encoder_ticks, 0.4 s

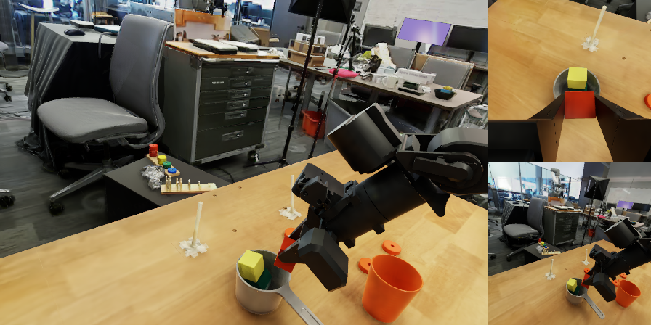R joints 21 146 127 -34 -9 -6, 583 255 113, 50 36 -79, 52 -85 -6, 30. Camera 384 551 414, 66 -61 -44, -62 -77 13
2290,3711,3496,1665,1948,1984,30

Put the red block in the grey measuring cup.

2300,3725,3508,1668,1976,2003,24
